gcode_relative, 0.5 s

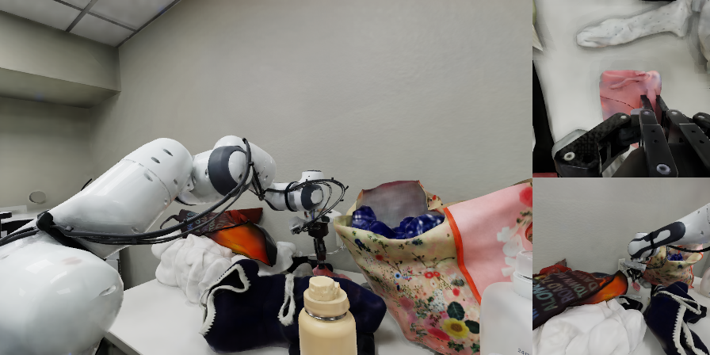R 791 11 87, 6 0 -100, 82 58 5, 9. Camera -74 -425 437, 79 61 -2, 61 -79 -6

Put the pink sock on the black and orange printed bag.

G91 G1 X2.2 Y20.3 Z132.7 A-4.1 B-7.9 C21.1 S0.4
